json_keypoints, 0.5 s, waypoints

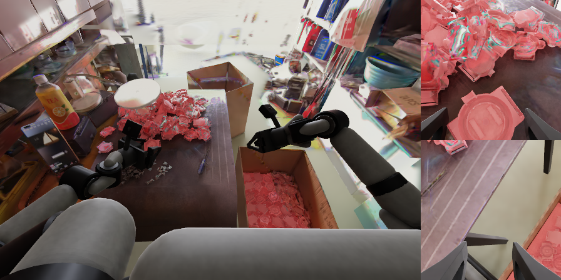R 498 -91 455, 38 57 -73, 54 -77 -33, 37. L 493 259 449, 81 -41 -41, -47 -88 -4, 66. Base. Camera 62 57 928, 69 0 -72, 1 -100 1
{"right": {"points": [453.1, -160.3, 542.1, 483.0, -69.5, 464.2, 513.9, -113.4, 445.6]}, "left": {"points": [395.8, 308.0, 499.1, 473.3, 220.9, 447.6, 513.4, 296.8, 451.1]}, "base": [0.0, 0.0, 0.000]}

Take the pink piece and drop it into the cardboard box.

{"right": {"points": [453.2, -83.7, 559.7, 461.3, 25.7, 502.9, 498.1, -7.9, 473.2]}, "left": {"points": [372.6, 248.0, 482.1, 456.2, 161.6, 457.9, 484.9, 202.8, 462.6]}, "base": [-0.2, 0.0, 0.000]}
